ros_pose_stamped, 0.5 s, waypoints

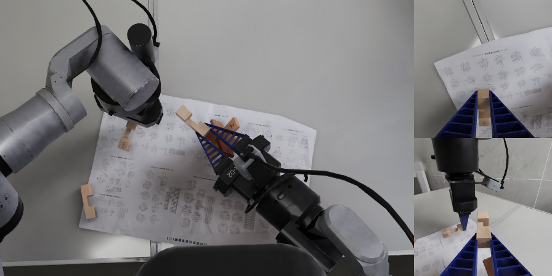R 361 -10 124, 69 71 -11, 72 -70 0, 19. L 407 122 41, 0 -1 -100, -39 -92 1, 19. Camera 143 -8 1129, 20 -1 -98, -3 -100 0
right_pose: {position: {x: 0.3607, y: -0.0096, z: 0.1242}, orientation: {x: -0.686, y: -0.288, z: -0.615, w: 0.261}}
right_gripper: {position: 0.0191}
left_pose: {position: {x: 0.4071, y: 0.1222, z: 0.0406}, orientation: {x: 0.980, y: -0.199, z: -0.001, w: 0.003}}
left_gripper: {position: 0.0188}

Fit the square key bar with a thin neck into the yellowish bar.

right_pose: {position: {x: 0.3655, y: 0.0318, z: 0.1210}, orientation: {x: -0.683, y: -0.288, z: -0.618, w: 0.262}}
right_gripper: {position: 0.0000}
left_pose: {position: {x: 0.4286, y: 0.1126, z: 0.0924}, orientation: {x: 0.912, y: -0.251, z: 0.296, w: 0.134}}
left_gripper: {position: 0.0000}
